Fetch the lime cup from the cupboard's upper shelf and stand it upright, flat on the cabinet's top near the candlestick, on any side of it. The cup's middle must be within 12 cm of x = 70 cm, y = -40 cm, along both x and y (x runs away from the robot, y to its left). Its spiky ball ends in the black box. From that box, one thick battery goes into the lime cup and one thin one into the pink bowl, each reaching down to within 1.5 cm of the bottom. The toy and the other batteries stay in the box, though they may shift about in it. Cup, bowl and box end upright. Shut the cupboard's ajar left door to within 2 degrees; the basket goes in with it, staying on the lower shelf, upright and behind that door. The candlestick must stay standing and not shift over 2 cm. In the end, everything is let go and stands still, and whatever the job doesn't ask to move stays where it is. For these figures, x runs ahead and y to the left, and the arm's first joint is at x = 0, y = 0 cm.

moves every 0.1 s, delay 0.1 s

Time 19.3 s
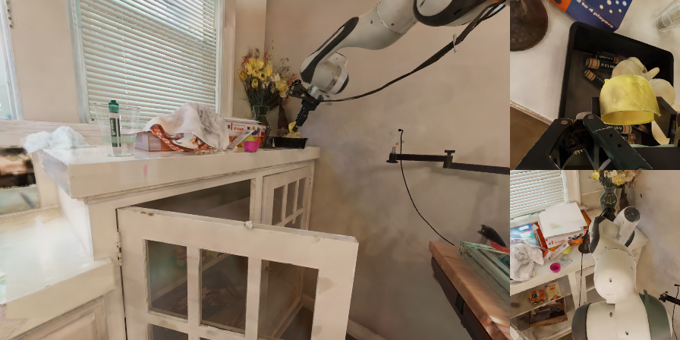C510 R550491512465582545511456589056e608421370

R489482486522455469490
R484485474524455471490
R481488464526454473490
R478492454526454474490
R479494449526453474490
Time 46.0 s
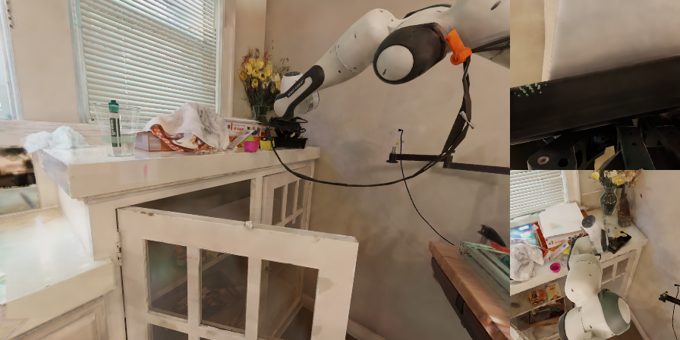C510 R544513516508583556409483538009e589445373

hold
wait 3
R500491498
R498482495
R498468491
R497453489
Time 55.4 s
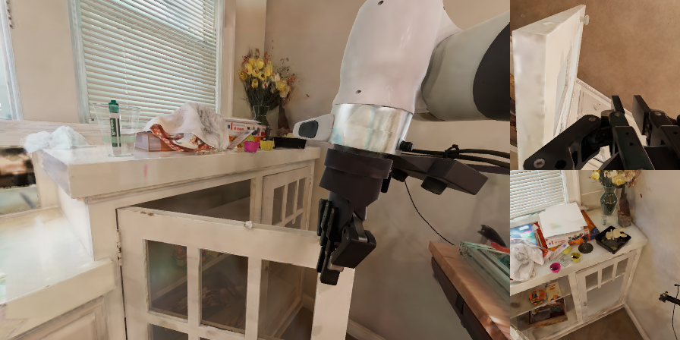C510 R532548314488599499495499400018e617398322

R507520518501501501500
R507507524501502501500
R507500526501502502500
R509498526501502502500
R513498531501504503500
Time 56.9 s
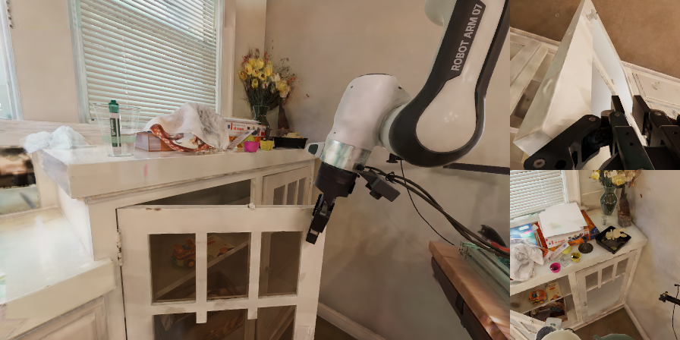C510 R540556362478597509463500407018e610402334

R494502565504510509500
R489503562504508509500
R486505560504507508500
R483505557505506508500
R479505554505504508500
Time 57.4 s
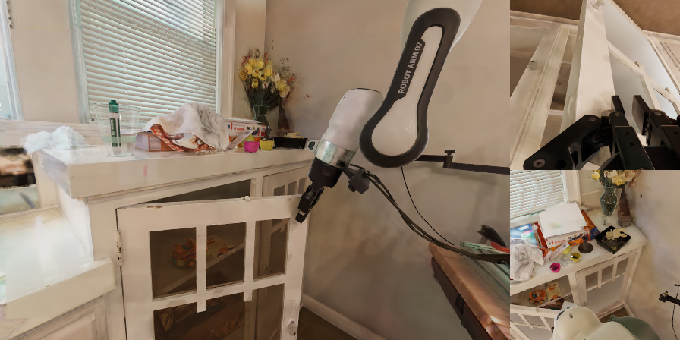C510 R538556388470594517449500414018e608406345

R477504549505503508500
R476504547505502508500
R476504543505502507500
R476503540505501507500
R475503536505501507500
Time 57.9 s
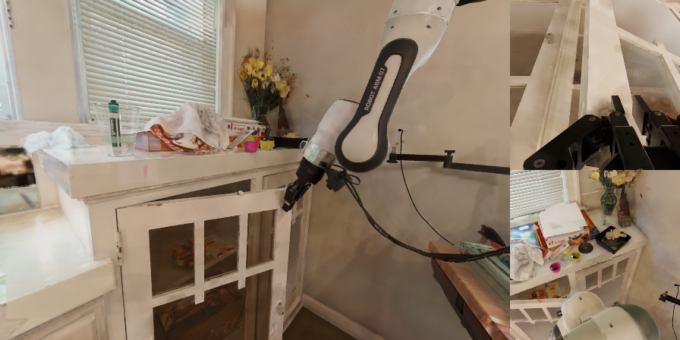C510 R531556408464590525442500418018e604413355

R475503534505500507500
R475503532505500507500
R474503531505500506500
R475502528505499506500
R476502525505499506500
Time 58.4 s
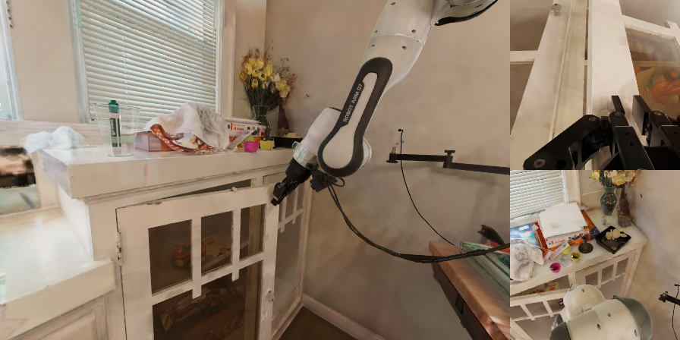C510 R523557421459586531439500420018e601419361

R477501523505499506500
R478501522504498505500
R478501521504498505500
R477500521504498505500
R478500519504498505500
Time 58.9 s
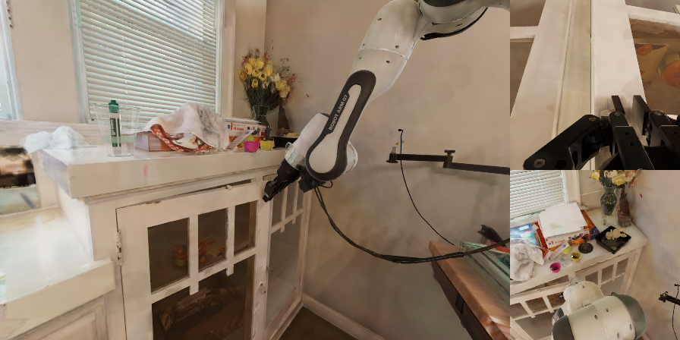C510 R516557431455582535438500421018e598425365

R479500517504498505500
R481500515504498505500
R482499513504498505500
R483499512504498504500
R483498511504498504500
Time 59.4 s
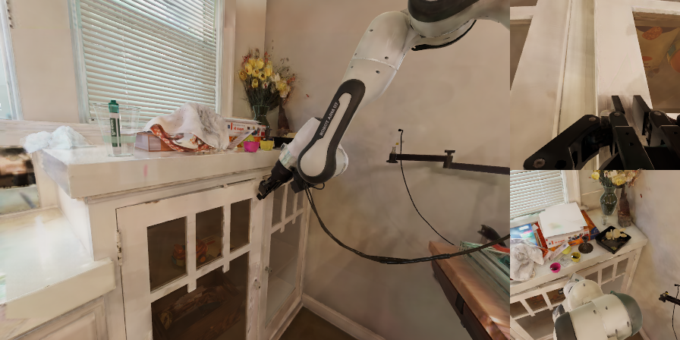C510 R511558437452579538438499422018e596430368

R486498507503498503500
R490498504503498503500
R493498501502498502500
R494497500502497502500
R495497499502497502500
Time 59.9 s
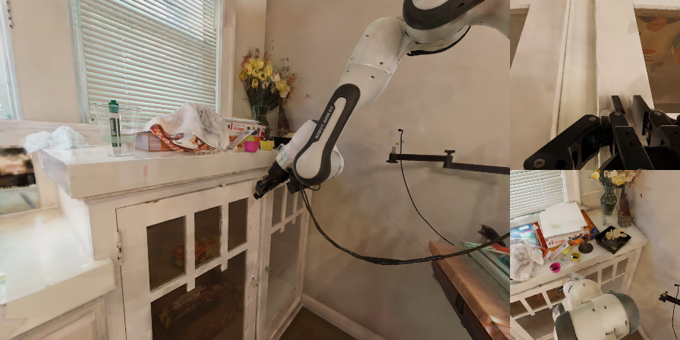C510 R509558439451578539438499422018e595432369

R495497499502497501500
R495497498
R496497498
R497497498
R498498499
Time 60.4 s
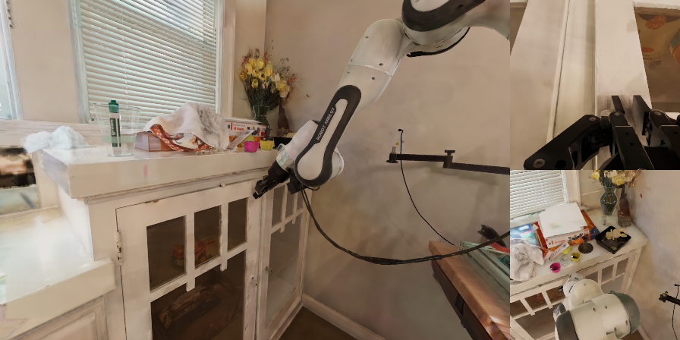C510 R508558439449577539440500420018e595433370

hold
hold
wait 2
R510496491
R521491483
R533482474497501497540
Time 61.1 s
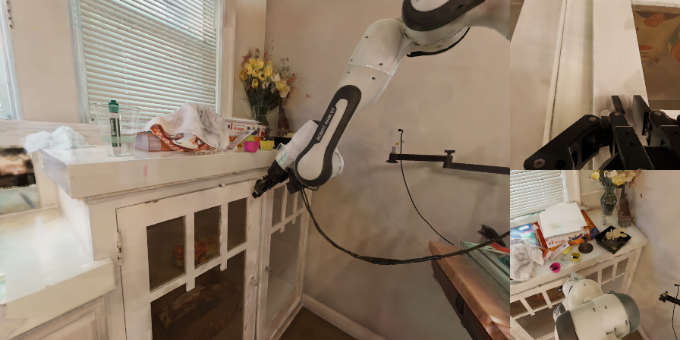C510 R507557439448576539440500420018e596432369

R546475465494501493540
R553465460492501490540
R559460456490500487540
R551469465492500488540
R540480473494500491540
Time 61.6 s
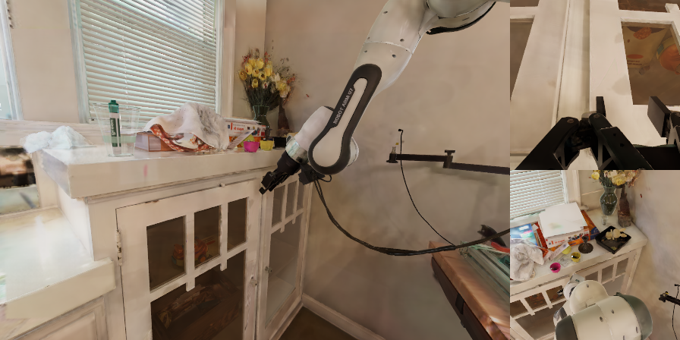C510 R516549431452580536440499420052e601421364

R529492480495500494532
R521502485496500495523
R517505488496500496514
R515504490497500496505
R511501493498500497500
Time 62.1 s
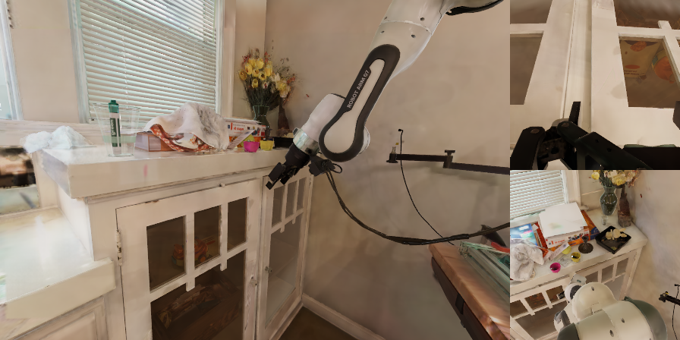C510 R523545426456584533440500420089e607414360

R507498495
R504497497
R501498499
hold
hold
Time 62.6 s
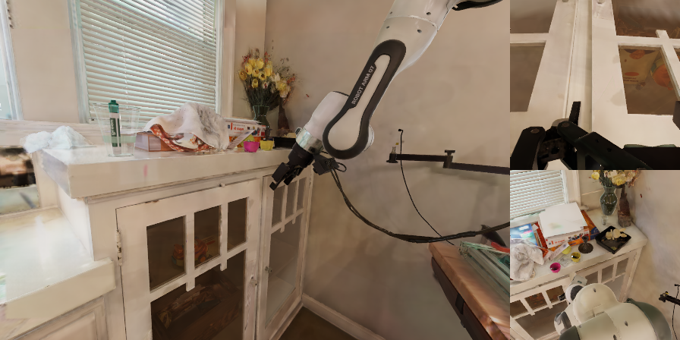C510 R525545425458585532439500420088e608412359

R499501501
R499501501
R499501501
R499501501
R499501501
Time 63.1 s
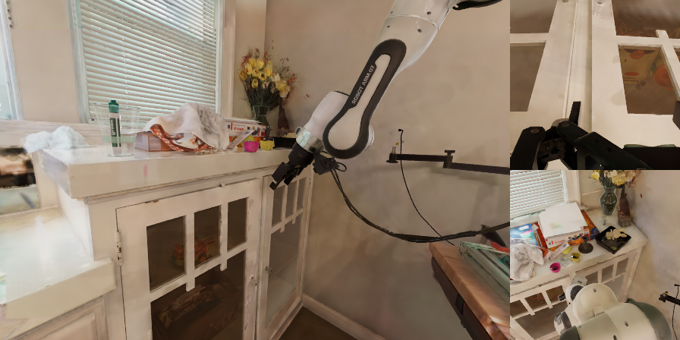C510 R525545425458585532439500420088e609412358

R499501501
R499501501
R499501501
R499501501
R499501501
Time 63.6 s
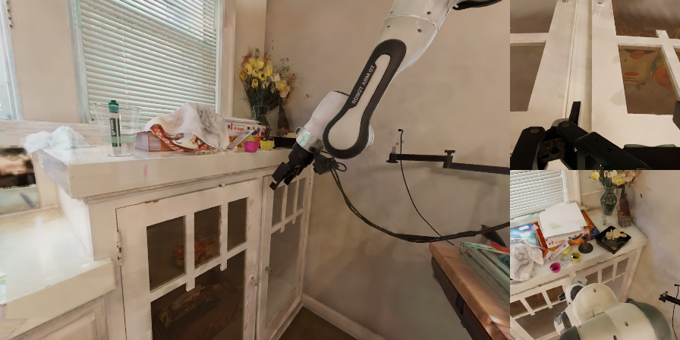C510 R525545425458585532440500420088e609412358

R499501501
R499501501
R499501501
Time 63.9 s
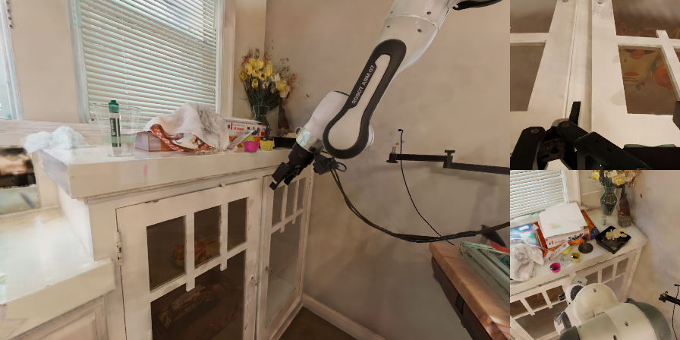C510 R525545425458585532440500420088e609412358

R499501501
R499501502
R499501502
R499500502
done
